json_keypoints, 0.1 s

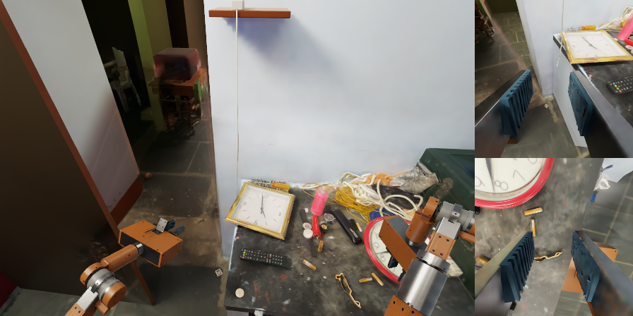R 392 -470 175, 2 -18 -98, -99 -16 1, 33. L 530 209 190, 79 -40 -47, -45 -89 0, 33. Base. Camera 55 2 836, 80 0 -60, 0 -100 0
{"right": {"points": [389.6, -448.1, 293.4, 417.7, -465.8, 175.1, 365.3, -474.1, 175.8]}, "left": {"points": [435.6, 256.9, 246.4, 517.8, 185.3, 189.6, 542.0, 232.9, 189.8]}, "base": [0.0, 0.0, 0.000]}

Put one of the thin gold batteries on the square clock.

{"right": {"points": [389.5, -448.0, 293.3, 417.5, -465.9, 175.0, 365.3, -474.2, 175.7]}, "left": {"points": [435.5, 256.9, 246.4, 518.2, 186.1, 189.6, 541.6, 232.2, 189.8]}, "base": [9.9, 2.3, 0.004]}
